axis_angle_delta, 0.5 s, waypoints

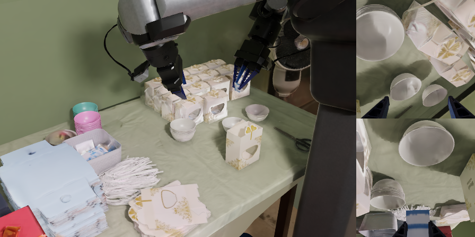R 341 -33 153, -6 59 -81, -100 -5 4, 21. L 403 140 171, 10 -48 -87, 71 -58 40, 58. Camera -418 836 707, 67 -55 -51, -64 -77 0

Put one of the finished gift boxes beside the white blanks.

right position: -1.0 -8.6 -4.5; rotation: -0.98 -0.14 -0.14 25.5; gripper: 1.4
left position: 2.5 -3.0 -2.3; rotation: 0.35 0.47 0.81 23.4; gripper: 6.4
